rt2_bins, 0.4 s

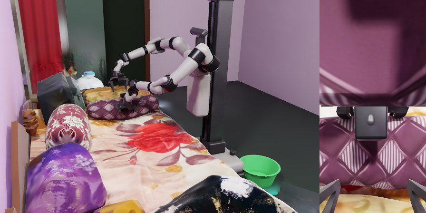R 425 -349 189, -2 40 -91, 100 4 0, 89. L 417 -223 54, 1 -40 -91, -100 -4 0, 89. Camera 897 1687 819, -33 -88 -34, -93 36 0

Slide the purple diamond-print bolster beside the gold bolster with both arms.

0 128 128 128 129 127 129 3 128 150 159 128 128 128 2
